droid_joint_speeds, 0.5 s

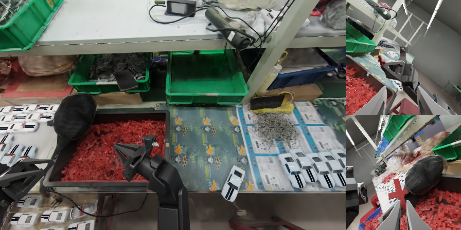R joints -43 10 9 -57 -74 40 46, 624 -94 219, 50 86 12, 75 -36 -56, 7. L joints 41 -18 -22 73 93 -32 -46, 556 68 262, 33 -92 19, -79 -17 58, 36. Camera 484 -276 634, 52 3 -85, 0 -100 -4

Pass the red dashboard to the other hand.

[0.05, -0.02, -0.06, -0.05, -0.43, 0.11, 0.14, 1.00, 0.19, 0.35, -0.05, -0.55, 0.11, -0.46, -0.05, 0.62]
